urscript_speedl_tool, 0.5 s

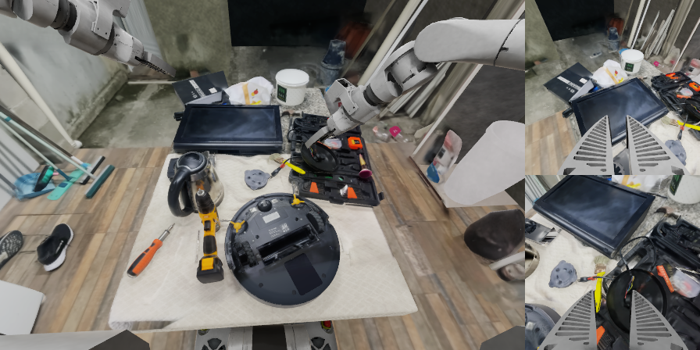R 190 479 572, -35 88 33, 80 11 59, 60. L -271 264 621, 33 68 66, 89 0 -45, 27. Base. Head 0 50. Camera 650, 1 76 65, 100 -1 0

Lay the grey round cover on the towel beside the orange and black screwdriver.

speedl(in_tool([0.019, -0.111, 0.029, 0.12, -0.15, -0.78]), a=5) # right
rq_move(60) # right
speedl(in_tool([0.000, 0.000, 0.000, 0.00, 0.00, 0.00]), a=5) # left
rq_move(196) # left
set_base([0.000, 0.000, 0.000])
set_head([0.00, 0.00])
